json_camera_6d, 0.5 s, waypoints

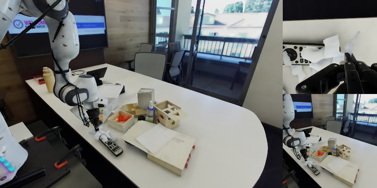R -272 215 893, 2 89 45, -72 -30 62, 2. Camera 645, -1 -90 -43
{"arm": {"position": [-0.272, 0.215, 0.893], "rotation": [-0.691, 0.338, -0.639, -0.723, -0.304, 0.621], "gripper": 0.002}}

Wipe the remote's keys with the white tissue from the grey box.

{"arm": {"position": [-0.338, 0.192, 0.933], "rotation": [-0.541, 0.368, -0.756, -0.841, -0.227, 0.491], "gripper": 0.000}}
